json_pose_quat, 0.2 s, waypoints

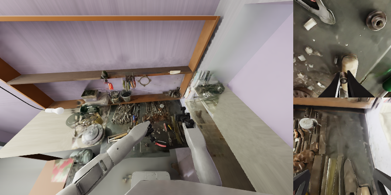R 601 -284 200, 79 -8 -61, 1 -99 14, 89. L 453 49 72, 1 -1 -100, -51 86 -1, 10. Base. Camera 155 61 924, 69 0 -73, 0 -100 0
{"right": {"position": [0.601, -0.284, 0.200], "rotation": [0.059, 0.896, 0.034, 0.439], "gripper": 0.089}, "left": {"position": [0.453, 0.049, 0.072], "rotation": [0.006, -0.264, 0.965, -0.006], "gripper": 0.010}, "base": [0.000, 0.000, 0.000]}

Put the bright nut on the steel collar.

{"right": {"rotation": [0.059, 0.896, 0.034, 0.440]}, "left": {"position": [0.422, 0.054, 0.077], "rotation": [0.002, -0.273, 0.962, -0.003], "gripper": 0.005}}
